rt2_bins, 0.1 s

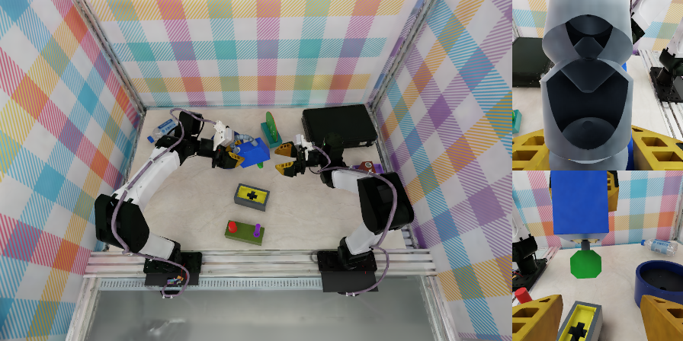R 300 -68 223, 2 100 -3, 100 -2 -8, 58. L 287 55 280, 2 -94 -34, -100 -4 6, 40. Camera -172 1 967, 50 1 -87, -1 -100 -1

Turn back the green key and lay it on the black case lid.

0 128 130 128 128 129 128 96 128 128 128 128 128 128 254
